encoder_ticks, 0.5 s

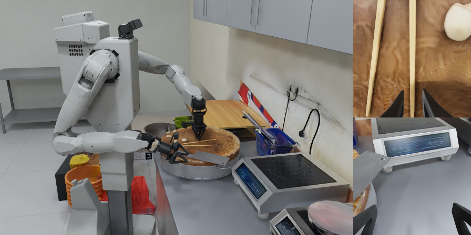R joints 32 -4 -4 127 -4 -27 1, 440 -250 199, 93 0 -37, 1 -100 2, 89. L joints 62 43 -89 -104 -27 -4 77, 486 91 162, 0 0 -100, -38 93 0, 21. Camera 563 -1684 935, -11 93 -34, 99 12 0
2411,1999,2007,3488,2001,1744,2055,89,2750,2532,1036,860,1745,2003,2930,21

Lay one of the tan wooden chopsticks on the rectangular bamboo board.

2411,1999,2007,3488,2001,1744,2055,89,2742,2524,1030,874,1737,2000,2920,21
